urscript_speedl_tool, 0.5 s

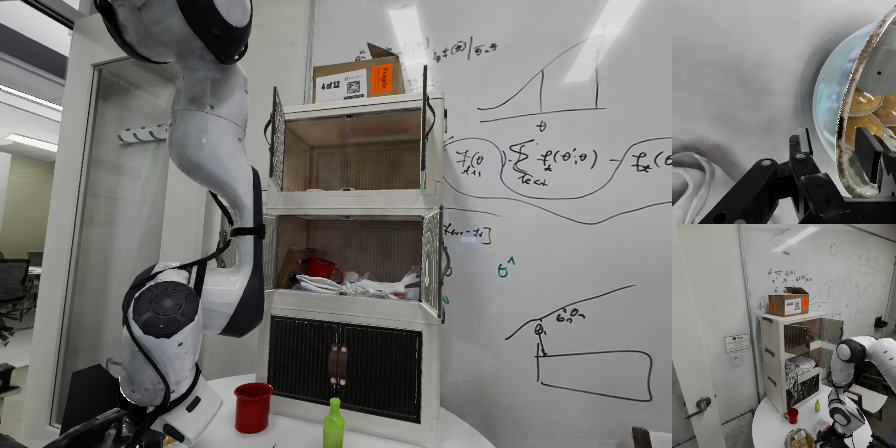R -286 338 565, -28 80 53, -42 -60 69, 37. Camera 423, 0 -8 100, 100 -4 0

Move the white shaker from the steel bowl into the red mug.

speedl(in_tool([-0.053, 0.074, -0.003, 0.14, -0.04, 0.89]), a=5)
rq_move(148)
